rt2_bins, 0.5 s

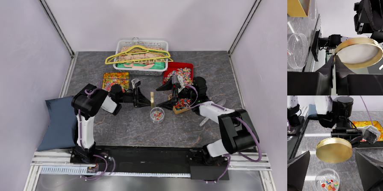R 256 -54 214, -1 100 1, 100 1 1, 84. L 263 -8 135, 2 -100 0, 0 0 100, 2. Camera -182 -24 989, 50 5 -87, 3 -100 -4

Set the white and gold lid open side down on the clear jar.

0 131 140 127 127 128 131 0 128 128 128 128 128 128 255
